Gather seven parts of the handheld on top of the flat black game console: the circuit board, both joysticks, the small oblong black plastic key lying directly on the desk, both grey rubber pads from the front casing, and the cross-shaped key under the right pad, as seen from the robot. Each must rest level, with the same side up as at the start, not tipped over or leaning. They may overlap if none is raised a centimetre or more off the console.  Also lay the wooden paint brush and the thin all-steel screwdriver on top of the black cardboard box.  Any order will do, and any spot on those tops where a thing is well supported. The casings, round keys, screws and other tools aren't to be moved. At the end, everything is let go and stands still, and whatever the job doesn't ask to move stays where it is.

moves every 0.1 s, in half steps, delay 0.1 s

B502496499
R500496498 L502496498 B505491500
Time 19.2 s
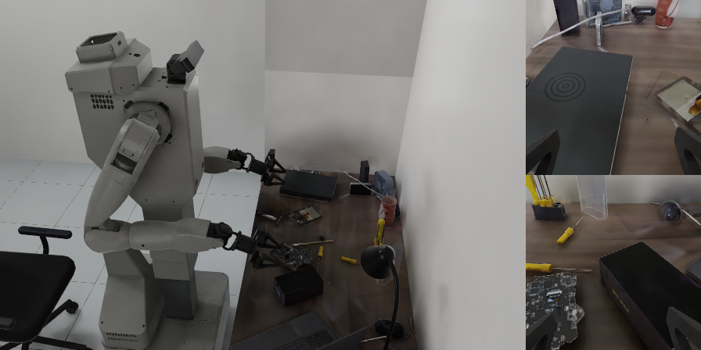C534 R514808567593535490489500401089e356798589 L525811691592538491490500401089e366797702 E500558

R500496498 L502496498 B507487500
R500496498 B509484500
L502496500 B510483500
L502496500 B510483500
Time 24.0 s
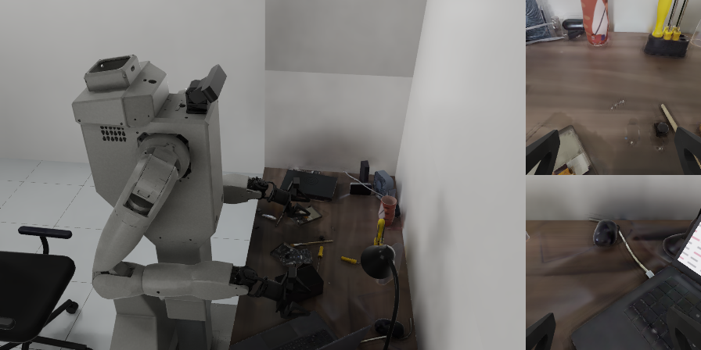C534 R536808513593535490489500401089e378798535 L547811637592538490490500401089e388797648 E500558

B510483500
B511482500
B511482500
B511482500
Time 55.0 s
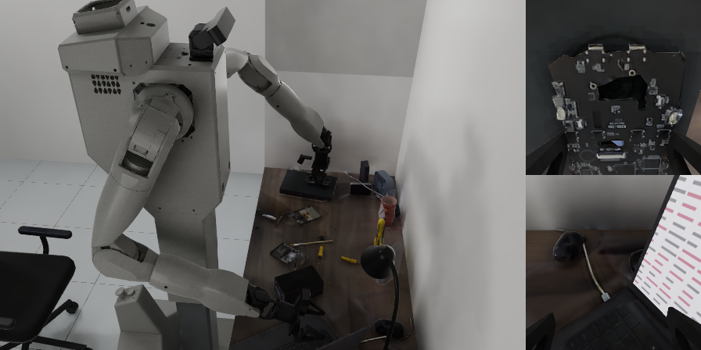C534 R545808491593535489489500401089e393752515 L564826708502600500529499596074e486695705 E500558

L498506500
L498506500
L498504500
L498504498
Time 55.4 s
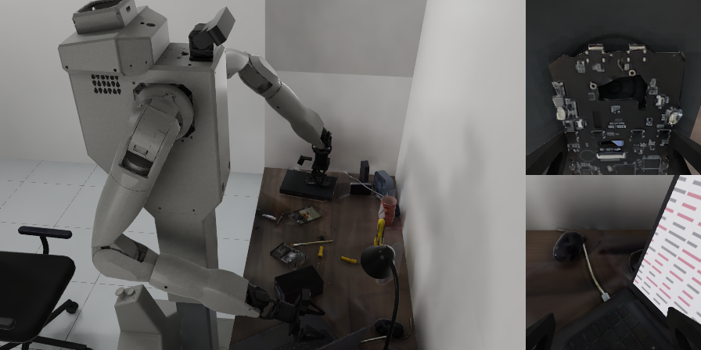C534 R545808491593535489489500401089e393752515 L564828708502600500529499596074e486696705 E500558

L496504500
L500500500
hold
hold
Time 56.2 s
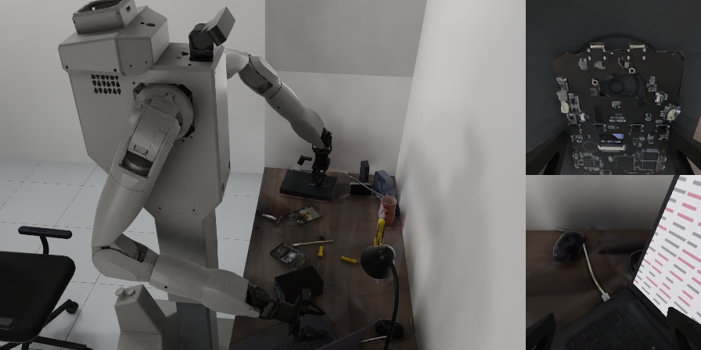C534 R545808491593535489489500401089e393752515 L564828707502600499528501596083e486696705 E500558

L498502504
L498502504
L496502504
L496502504
L498502504
L498502504
L498502504
L498502504
L496502504
L498502504
L499502506
L498476504
L500450502
L480448480500492500460
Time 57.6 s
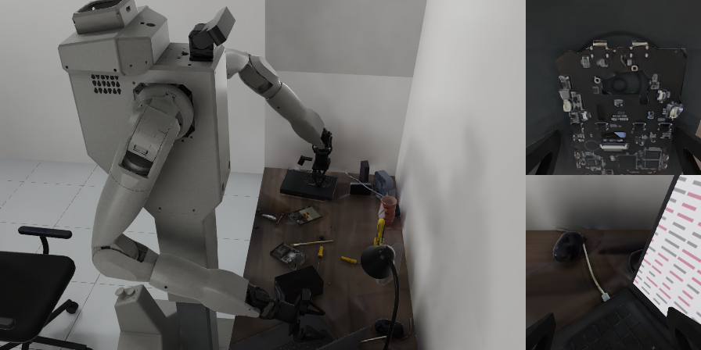C534 R545808491593535489489500401089e393752515 L564827706501600499529500596088e486695705 E500558

L467456471502484498460
L452474463500484500460
L431496461500486504476
L431504453498486504492
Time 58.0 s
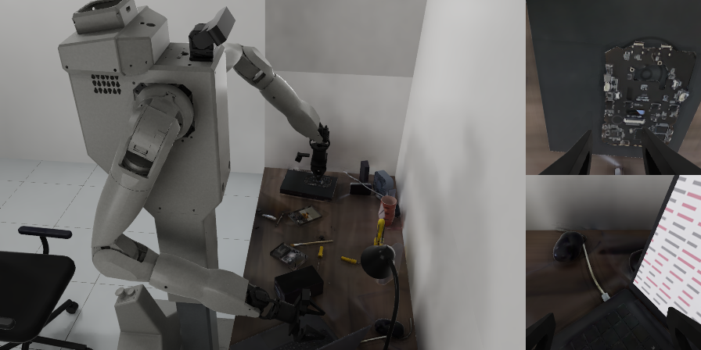C534 R545808491593535489489500401089e393752515 L560818701504600501519498598034e480689711 E500558

L438502446498484502500
L462500468500490502500
L460500468500490502500
L454498465502486500500
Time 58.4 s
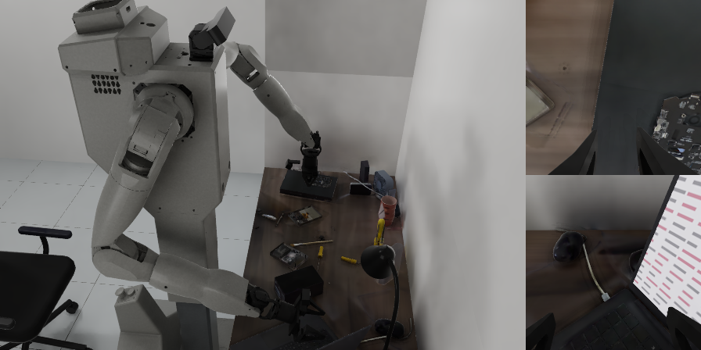C534 R545808491593535489489500401089e393752515 L549820692502600501510499600030e475688713 E500558

L442498444498482500500
L454502467498490502500
L458502468498490502500
L456498465502486500500
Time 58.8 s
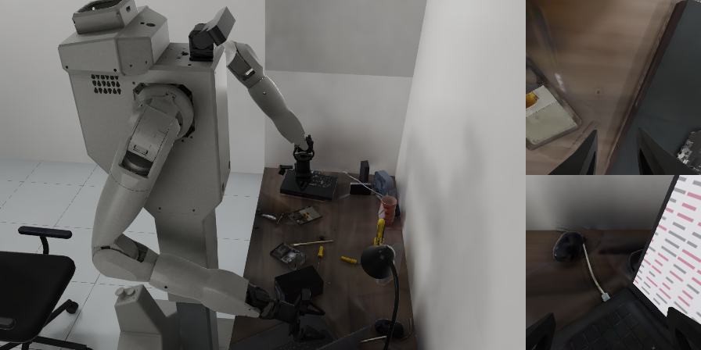C534 R545808491593535489489500401089e393752515 L541820683501600501500499600030e472687715 E500558

L444496448500482500500
L458500462498492502500
L456502467498492502500
L454500463502486500500
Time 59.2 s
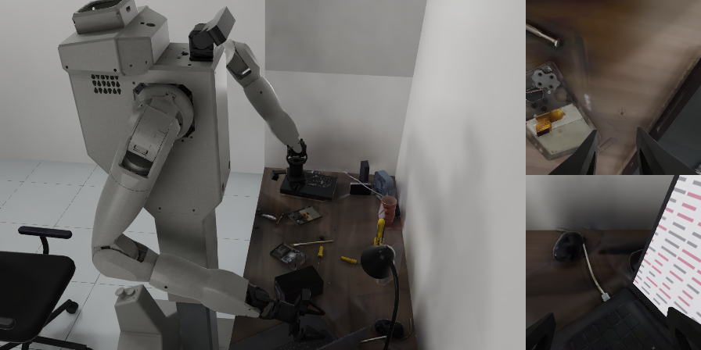C534 R545808491593535489489500401089e393752515 L533820676502600501490499600030e470686716 E500558

L442498446500482500500
L458500462498490502500
L458500466498490502500
L453500461502486502500
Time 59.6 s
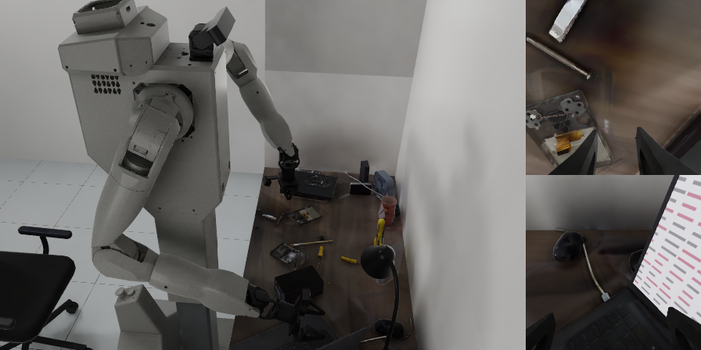C534 R545808491593535489489500401089e393752515 L525820668502600501481499598030e468686716 E500558

L444498444500482502500
L457500460498490502500
L458502462498490502500
L453500459500486500500
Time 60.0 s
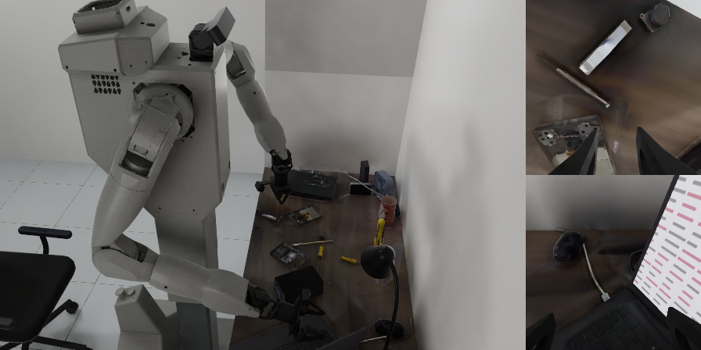C534 R545808491593535489489500401089e393752515 L517821661502600502471498596030e467687716 E500558

L442498444498484500500
L455500457498492502500
L455502461500490504500
L455500457500484502500
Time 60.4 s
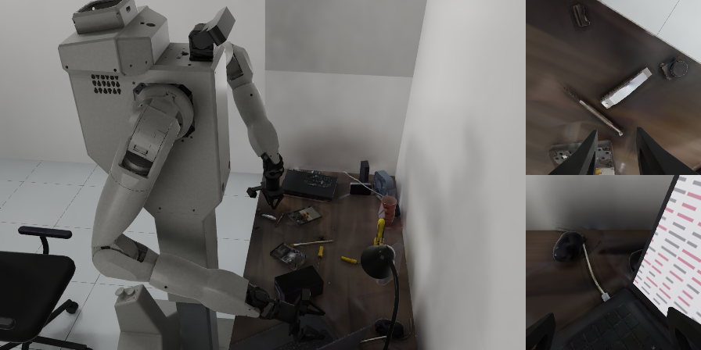C534 R545808491593535489489500401089e393752515 L508821653501600502462498593030e466689716 E500558

L443498442498482500500
L455500457498492502500
L456506467498492504500
L465510470500488502500
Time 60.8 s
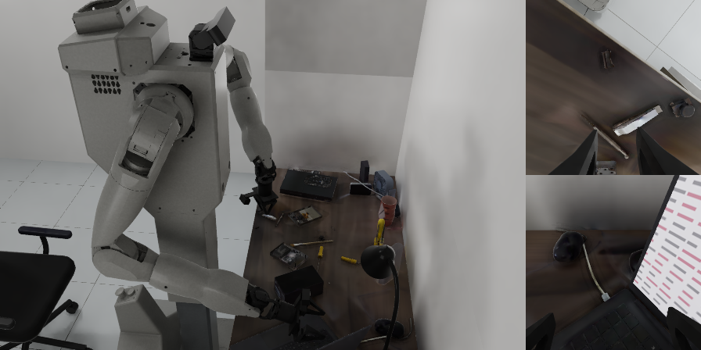C534 R545808491593535489489500401089e393752515 L500821644501600502453499588030e465692714 E500558

L464510468500488500500
L464508464498490502500
L473502477
L485508492
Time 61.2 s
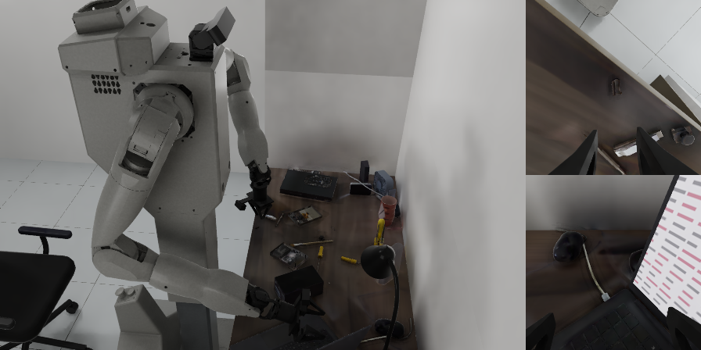C534 R545808491593535489489500401089e393752515 L495824639501600502447499584030e465695713 E500558

L490514497
L492516497
L491516495
L493514495
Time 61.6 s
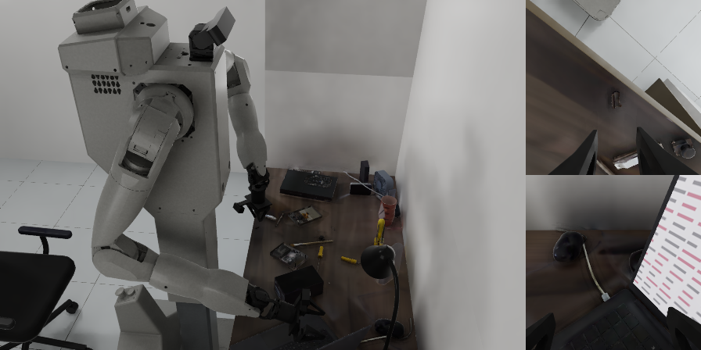C534 R545808491593535489489500401089e393752515 L494826639501600502446498584030e465697712 E500558

L494514497
L494514497
L494508497
L494504499
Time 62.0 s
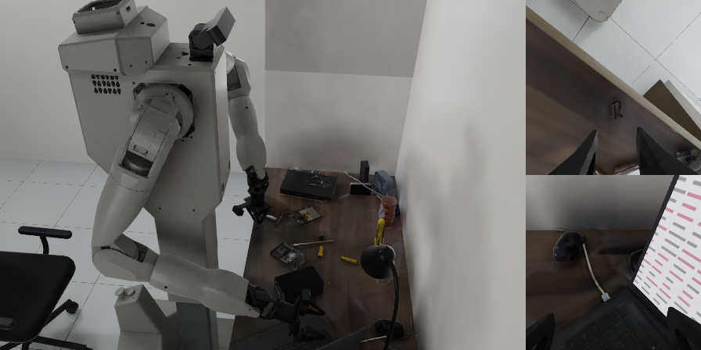C534 R545808491593535489489500401089e393752515 L493829638501600502446498584030e465699711 E500558

hold
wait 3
L498504500
L498510498500498500500
L498510498
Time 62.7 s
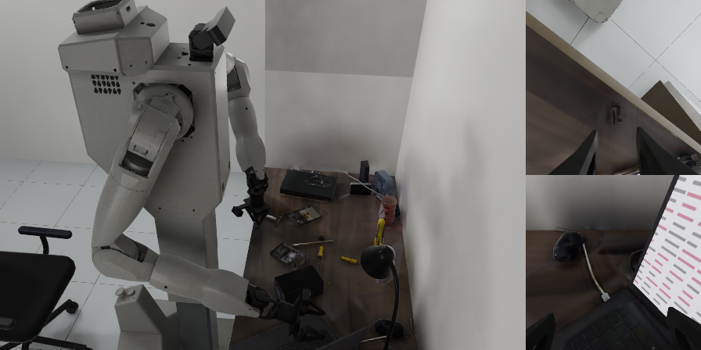C534 R545808491593535489489500401089e393752515 L493830638501600502446498584030e465700711 E500558

L494510497500496500500
L496510498
L496510498500496500500
L498510498
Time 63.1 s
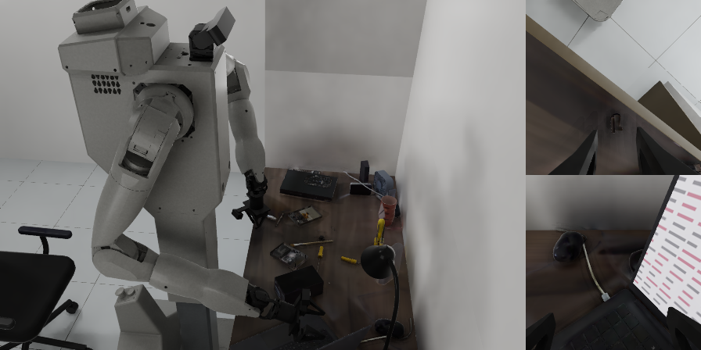C534 R545808491593535489489500401089e393752515 L492833638501600503444499583030e465702710 E500558

L498512498
L498506498
L498504498
L498502498
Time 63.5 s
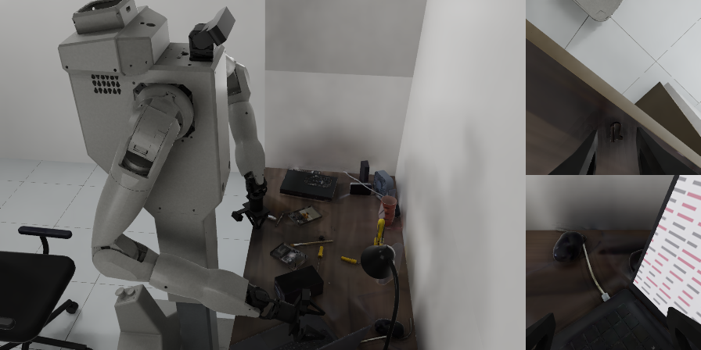C534 R545808491593535489489500401089e393752515 L492835638501600503444499583030e465703709 E500558

L500504500
L498504498
L498506498
L498504498
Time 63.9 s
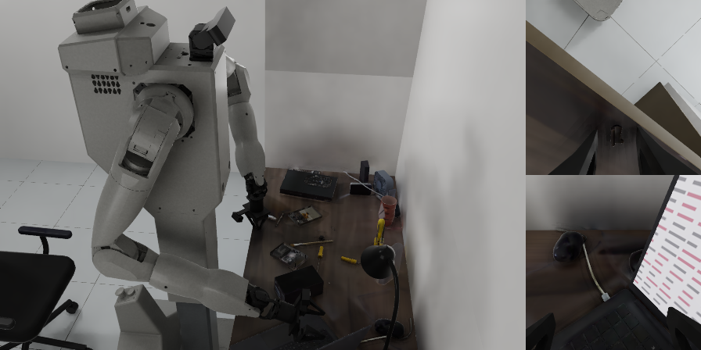C534 R545808491593535489489500401089e393752515 L492836638501600503443499582030e465704709 E500558

L498504498
L498506500
L500500500
hold
L500498500
L500496500
L500496502
L500496502
L498496500500500500495
L500496498500500500495
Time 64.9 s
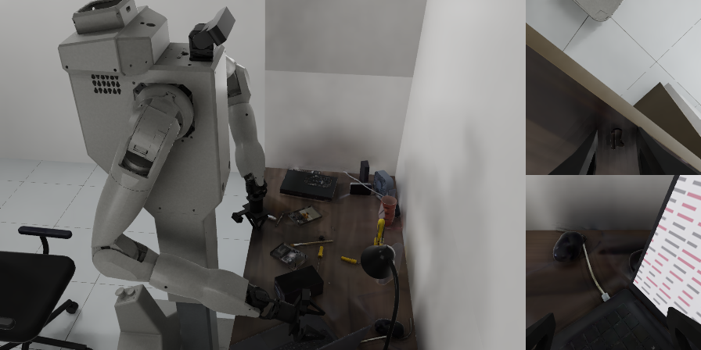C534 R545808491593535489489500401089e393752515 L492836638501600503443499582029e465704708 E500558

L498496500500500500495
L498496502500500500495
L498496500500500500495
L498498500500500500495
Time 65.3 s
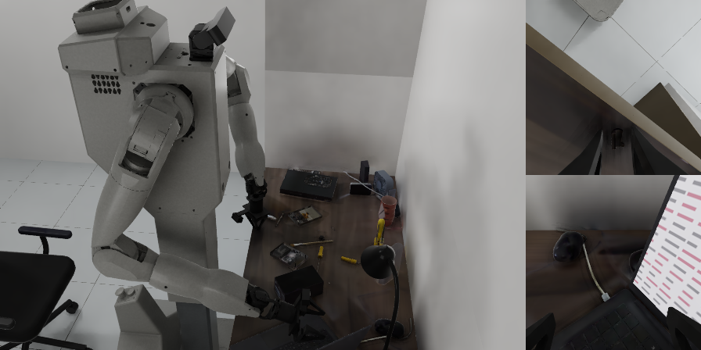C534 R545808491593535489489500401089e393752515 L492836638502600503443499582021e465704708 E500558

L500498498500500500495
L500498500500500500495
L500496500500500500495
L500498500500500500495
